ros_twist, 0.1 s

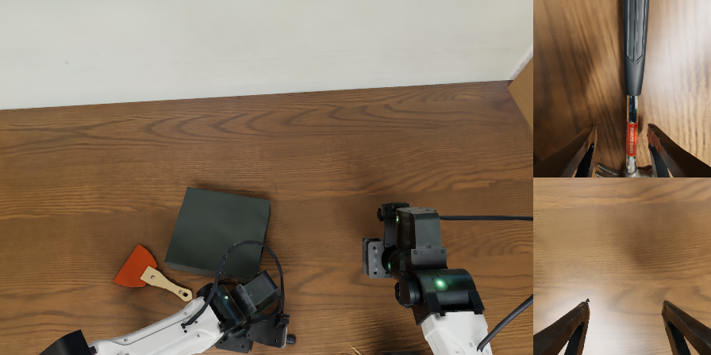R 237 -257 156, 49 -2 -87, -3 -100 0, 60. L 123 30 24, -1 -12 -99, -97 24 -1, 40. Camera 42 -17 870, 46 -3 -89, -7 -100 0

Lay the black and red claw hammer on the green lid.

right_twist: {linear: {x: 0.000, y: 0.000, z: 0.000}, angular: {x: 0.00, y: 0.00, z: 0.00}}
right_gripper: {position: 0.060}
left_twist: {linear: {x: 0.006, y: -0.006, z: 0.004}, angular: {x: 0.00, y: 0.00, z: 0.00}}
left_gripper: {position: 0.040}
